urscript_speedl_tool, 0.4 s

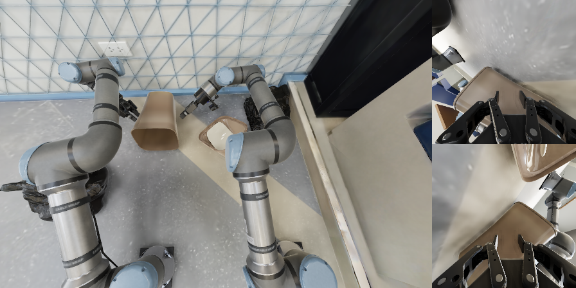R -160 740 483, -73 37 -58, 15 -73 -66, 52. L -394 743 470, 69 55 -47, 6 61 79, 53. Camera 823, 2 92 40, 100 -2 0

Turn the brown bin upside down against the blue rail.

speedl(in_tool([-0.001, -0.001, 0.003, 0.00, 0.00, 0.00]), a=5) # right
rq_move(102) # right
speedl(in_tool([-0.003, 0.000, 0.004, 0.00, 0.00, 0.00]), a=5) # left
rq_move(102) # left
